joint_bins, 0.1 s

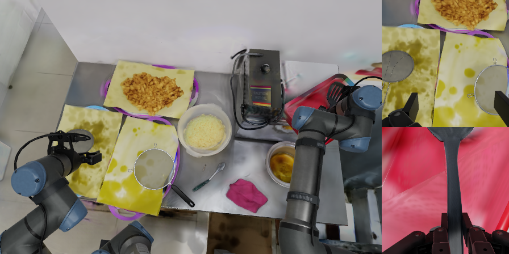R joints -101 -107 -73 -79 87 16, 623 -553 342, 17 -9 -98, -47 -88 0, 19. L joints -45 -54 -111 -84 70 40, 379 348 426, 48 0 -88, 2 -100 1, 87. Camera 164 -45 1307, 37 4 -93, 10 -100 0

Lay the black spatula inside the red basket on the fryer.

128 127 126 133 128 128 1 128 128 128 128 128 128 255
